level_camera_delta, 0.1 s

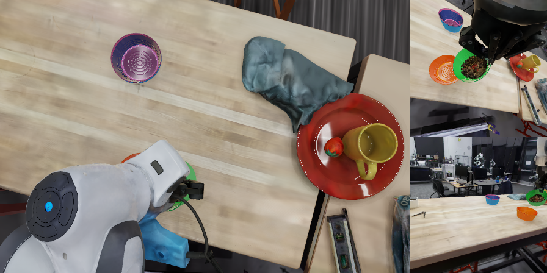R -34 657 -63, 36 93 -2, 93 -37 -6, 2. Camera 823, 0 100 5, 100 0 0

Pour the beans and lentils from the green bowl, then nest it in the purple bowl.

R500498499500500500498
